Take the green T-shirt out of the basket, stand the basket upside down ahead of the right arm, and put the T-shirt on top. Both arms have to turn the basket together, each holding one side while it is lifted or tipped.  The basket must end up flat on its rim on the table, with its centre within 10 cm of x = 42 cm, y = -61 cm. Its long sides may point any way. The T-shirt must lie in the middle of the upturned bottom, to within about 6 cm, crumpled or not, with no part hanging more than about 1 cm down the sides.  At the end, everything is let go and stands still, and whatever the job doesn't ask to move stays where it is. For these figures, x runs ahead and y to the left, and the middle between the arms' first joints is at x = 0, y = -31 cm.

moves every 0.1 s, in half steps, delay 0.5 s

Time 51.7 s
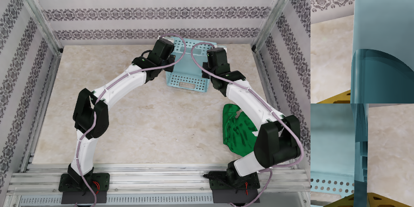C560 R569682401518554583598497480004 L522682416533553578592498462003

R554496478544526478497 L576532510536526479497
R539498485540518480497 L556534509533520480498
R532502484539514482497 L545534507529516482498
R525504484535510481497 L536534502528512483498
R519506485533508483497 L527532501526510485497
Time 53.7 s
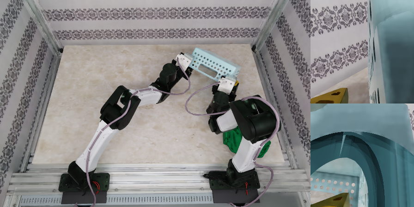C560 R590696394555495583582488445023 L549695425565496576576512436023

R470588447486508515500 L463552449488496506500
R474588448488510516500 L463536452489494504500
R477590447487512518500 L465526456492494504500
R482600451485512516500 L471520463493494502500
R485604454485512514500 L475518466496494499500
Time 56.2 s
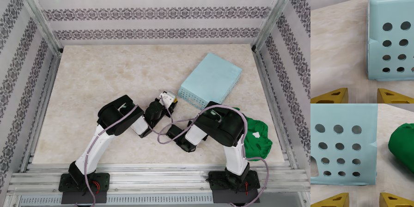C560 R564732362559523577580496440024 L526731392556524579580510440023

R509460479471494498500 L473468459472514507508
R513448477466490499500 L466448449468520503508
R517434470457486500506 L466400442474534491512
R525428464449484501506 L464364442480544480509
R529418455437476507509 L444348435497558465517
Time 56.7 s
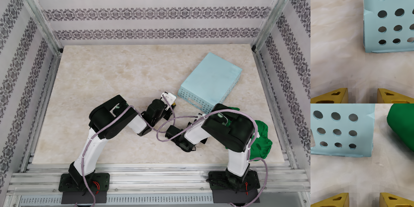C560 R563733358556542571580493441024 L523733388552542575578513439023

R525406447428470513506 L430346424509572454513
R543384453433468519517 L411368415518578453518
R564372458439466521514 L411370412525582447512
R601400453446472515520 L412368418533578447517
R614430446452474507513 L409368421536572449512
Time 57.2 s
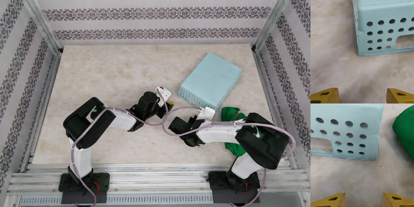C560 R560720356542561567586496449032 L517713382567542562567502426045

R608462437455474503518 L428392433529556459511
R597472438458474503511 L444420442519544472505
R585464447467474507516 L469454449508534483500
R582460452473476509510 L479482459497526490500
R575458457477480510514 L486500469492516494500
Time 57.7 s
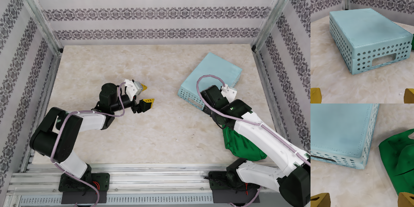C560 R575694357523580555590504456060 L496693376591512539539496408073

R569460462480484510509 L490504477491512498500
R546470469484488508508 L492506481490508500500
R528476473488490509500 L491508486489506502500
R503486477491490508500 L490508487489504502500
R490490480494492508500 L490510490489504502500
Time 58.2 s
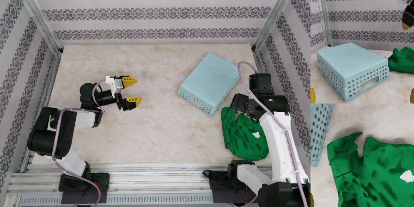C560 R600687351522588541590498456085 L489682372597495524524503403078

R485492481494494508500 L493508490490502500500
R483492482496498509500 L496506492492502501500
R485492484497498508500 L498502493
R486492485497500508500 L498498496
R488494486498500506500 L498496499
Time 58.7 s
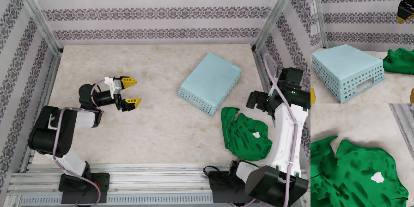C560 R609683349520591537591496459092 L488682371598495521521502402078

R492496487
R494498491
R498496493
R498494499
R500494500
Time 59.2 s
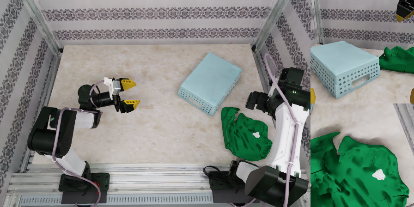C560 R608683348518591537592498461092 L488683369598496520520499402078

hold
hold
hold
hold
R496506502500484500500
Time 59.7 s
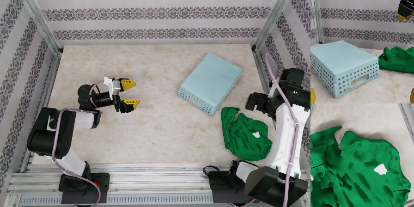C560 R607682347516592536592499461092 L488683369598496520520498402078

R489512502498470499500
R484532491496444499500
R479552481491422498500
R481580468484410498500
R483592467482402497500
R485596474485412496500
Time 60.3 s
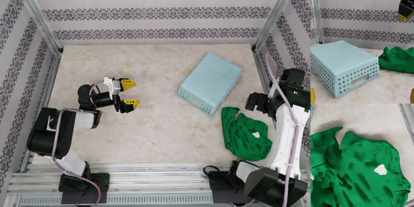C560 R607682347515592537593499464092 L488683369598496520520498402078

R489594482490424497500
R492592494494444498500
R497590500498458499500
R500592507500474500500
R501592508502484501500
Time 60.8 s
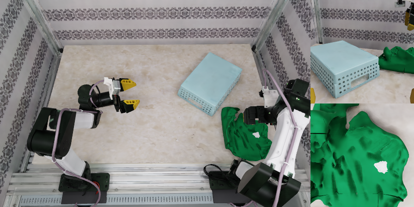C560 R606692341502595532600497504092 L488683369598496520520498402078

R501592508502490501500
R500592507502494501500
R493580500499496504500
R489570492495496506500
R490550493495496506460
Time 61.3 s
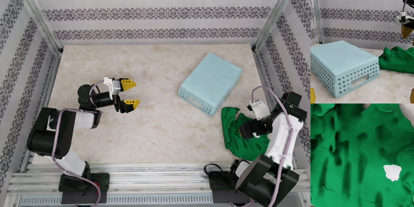C560 R605709338494596527595497532092 L488683369598496520520498402078

R493542490494498505460
R497536488493498502460
R496538479489500502460
R494540475486500502460
R486548462480500507472
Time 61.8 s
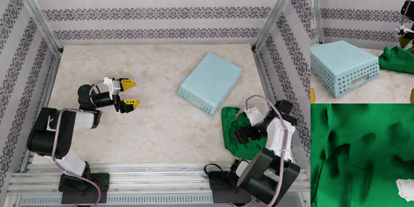C560 R604719338492596527594498534083 L488683369598496520520498402078

R476554452473500512487
R471556445471500515491
R471554445471500515491
R469554444471500515491
R468554446471498515491
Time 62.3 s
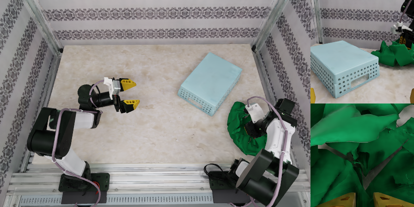C560 R607717344497592538593489534010 L488683369598496520520498402078

R468554446471498515491
R468554446471498515491
R467554445471500515491
R467554445471500515491
R467554445471500515491
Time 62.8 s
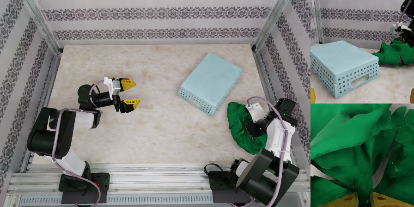C560 R608717344498592538593488534009 L488683369598496520520498402078

R468556443469500514491
R468556443469500514491
R469552444471500515492
R468552443471500515492
R468552443471500515492
R467552445471500515492
R467552445471500515492
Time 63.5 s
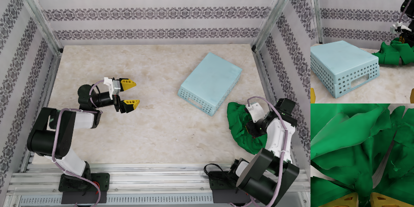C560 R608717344498592539593488534009 L488683369598496520520498402078

R500500500500500500492
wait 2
R497506498
R497508498
R495508496
R495508496
R496508495
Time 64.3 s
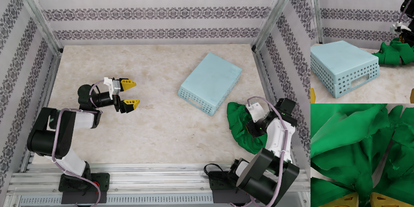C560 R608717345498592539593488534009 L488683369598496520520498402078

R498508496
R496508495
R496506495
R496506495
R496506495
R496506495
R496506495
R496506495
R496504495
R496504495
R496504495
R496504495
R496504495
R496504495
R495504494
R496504495
R496504495
R496504495
R496504495
R496504495
R496504495
R495504494
R495504494
R495504494
R495506494
R495506494
R495506494
R495506494
R495506494
R495506494
R495506494
R495506494
R495506494
R495506494
R495506494
R495506494
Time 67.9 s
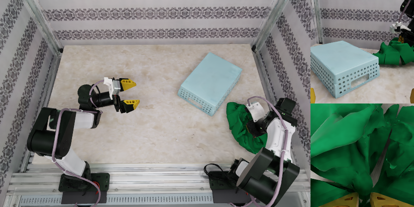C560 R609717345499592539593487533008 L488683369598496520520498402078

R495506494
R495506494
R495506494
R495506494
R495504494
R495504494
R495506494
R495506494
R495504494
R495504494
R495504494
R495504494
R495506494
R495504494
R495504494
R488494486494502505492
R481482478488504509492
R477444477488508509492
R476406482488510509492
R483360502499512502492
R494326521509514494492
R500312533514516491492
R500314533516516489492
R504328558520524490492
R506334585528532489492
R495368629536536492492
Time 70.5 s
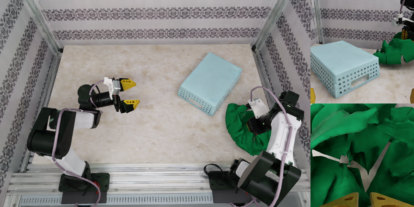C560 R605701343495594532595495531008 L488683369598496520520498402078

R485396659542538497492
R476432677542540501492
R478440691547542501492
R479438700550544500492
R478432704554542501492
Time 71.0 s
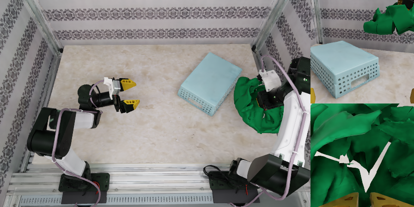C560 R604673355502592540597488522008 L488683369598496520520498402078

R478430704556542499492
R476432700554542501492
R473432688552538501492
R474430676550534503492
R480442643543528503492
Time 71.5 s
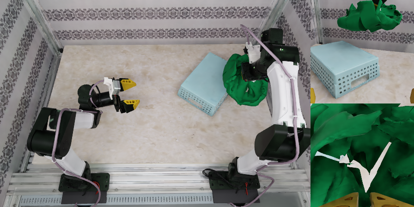C560 R594673386507590544599490504008 L488683369598496520520498402078

R483456615536522502492
R482494557513516500492
R478524513496514499492
R470544477484510498492
R462554464478508499492
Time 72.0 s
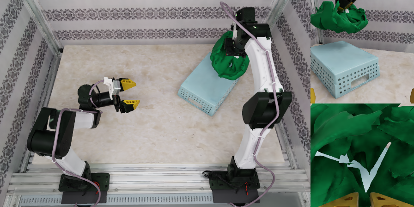C560 R588674416514585551599492488009 L488683369598496520520498402078

R456554469484506498492
R455544481491506498492
R458530483502506497492
R462520481507504498492
R463522477506502502492
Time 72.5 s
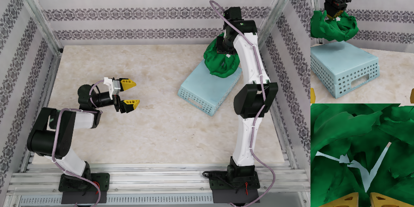C560 R582687419516590540598491483009 L488683369598496520520498402078

R462528474498500503492
R467528480494498505492
R472528481491498506492
R473528482490498507492
R475528483490498507492
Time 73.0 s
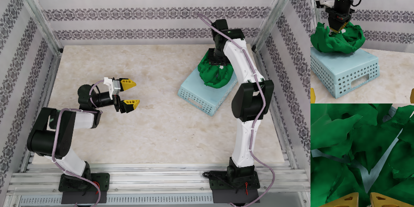C560 R577694413520592534597486481009 L488683369598496520520498402078

R475528483490498507492
R473528482490498507492
R475528483490498507492
R475528483490498507492
R475528483490498507492
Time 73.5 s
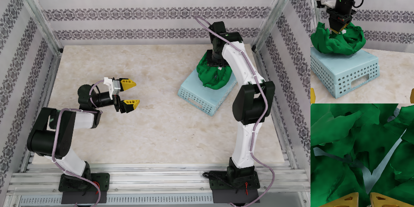C560 R576694413521590537597485480009 L488683369598496520520498402078

R475528483490498507492
R475526483490498507492
R475528483490498507492
R475528483490498507492
R500500500500500500492
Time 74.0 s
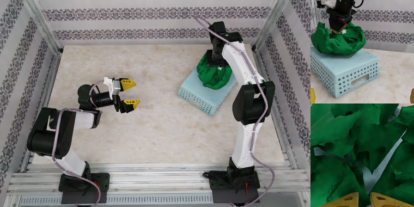C560 R576694412521590537597485480009 L488683369598496520520498402078

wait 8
R496502499
R496502499
R496502499
R496502499
R496502499
R496502499
R496502499
R496502499
R496502499
R494502501
R496502499
R496502499
R494502501
R494502501
R496502499
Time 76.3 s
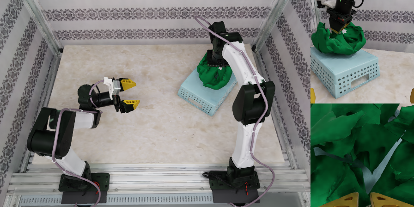C560 R577694412522590537597484480009 L488683369598496520520498402078

R496502499
R494502501
R496502499
R494502501
R494502501
R494502501
R494502501
R488500493
R478496486500502503492
R467498480
R459498474499498502492
R465500476
R477500480
R488500486499502502540
R491498488499502502540
R490494490500502503540
R490482503506500502517
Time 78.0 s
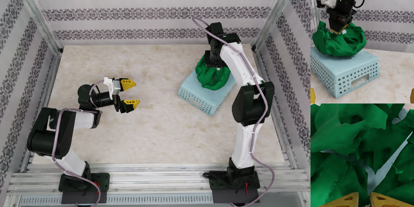C560 R573694411522590538597484481009 L488683369598496520520498402078

R492480507509500502510
R496480509509500502500
R497480510509500502500
R498480509509500502500
R500482507506500502500
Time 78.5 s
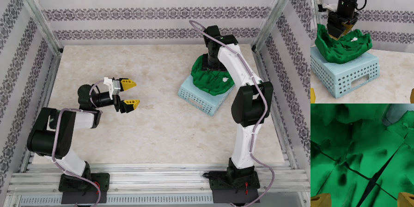C560 R572697408522592533597484481061 L488683369598496520520498402078

R501472498
R506464489503500500500
R506432479
R508402473506500499500
R503358472525496504500
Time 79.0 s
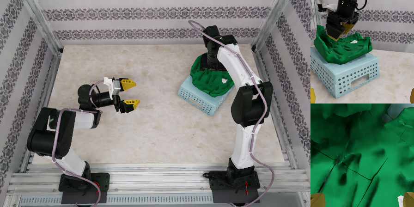C560 R571696408521592533597484481062 L488683369598496520520498402078

R501330468538490506500
R504354448540486507507
R506390436535480507507
R506446422524476505509
R504482428518474503506
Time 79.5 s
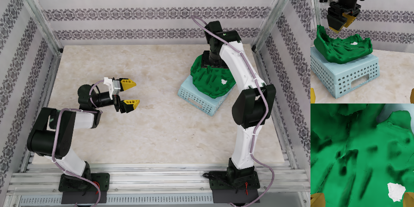C560 R571684405520590538597487481062 L488683369598496520520498402078

R504494432518472503509
R505492434522472504506
R507484428526470505510
R510480424526472505507
R513482437525476504508
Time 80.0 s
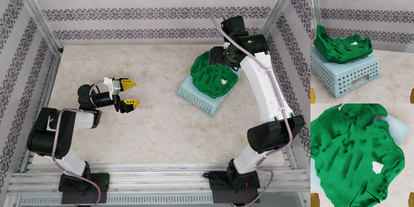C560 R573663389511583555599495487073 L488683369598496520520498402078

R510486450523478503505
R510494477517486500500
R506498495513490500500
R505498514508492499500
R503500522507496498500
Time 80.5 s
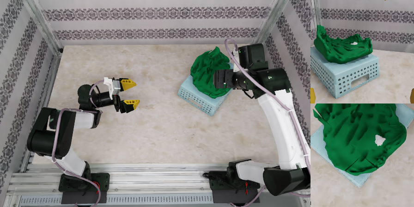C560 R574662367499578563600500503087 L488683369598496520520498402078

R503498525507498498500
R503498525507498498500
R503496525507498498500
R503496525507498498500
R502496524506498499500
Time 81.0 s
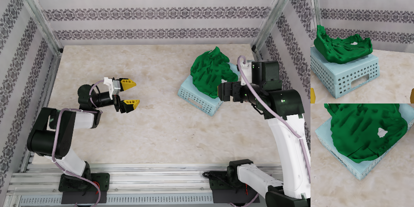C560 R576661358493574567600501510091 L488683369598496520520498402078

R503498520
R500500513
R501500506
hold
hold
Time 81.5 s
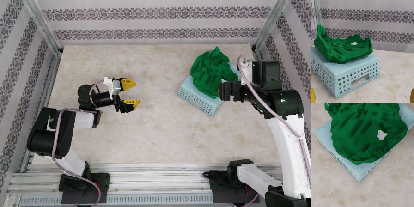C560 R576661359492573568599500511091 L488683369598496520520498402078

hold
hold
hold
hold
hold
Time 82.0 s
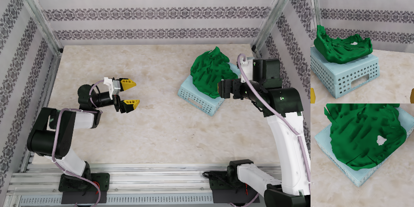C560 R576661361492572569599500511091 L488683369598496520520498402078

hold
hold
hold
hold
hold
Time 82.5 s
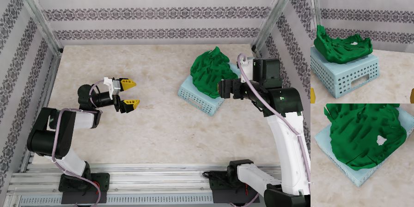C560 R576661361492572569599500511091 L488683369598496520520498402078

hold
hold
hold
hold
hold
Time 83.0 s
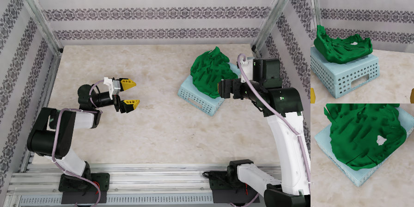C560 R576661361492572569599500511091 L488683369598496520520498402078

done
